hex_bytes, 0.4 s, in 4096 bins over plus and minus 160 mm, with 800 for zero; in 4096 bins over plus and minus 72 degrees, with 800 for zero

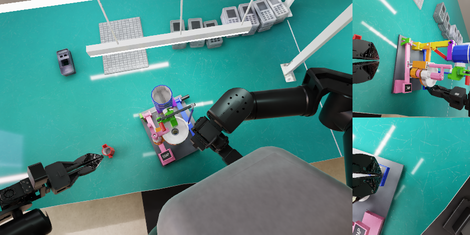R 88 782 125, -2 100 6, -69 3 -72, 0. L -266 710 53, 69 56 47, 56 0 -83, 0. Camera 861, 0 96 27, 100 0 0

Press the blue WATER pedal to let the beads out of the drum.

7C97ED6EC800800800FFF800800800800800800FFF
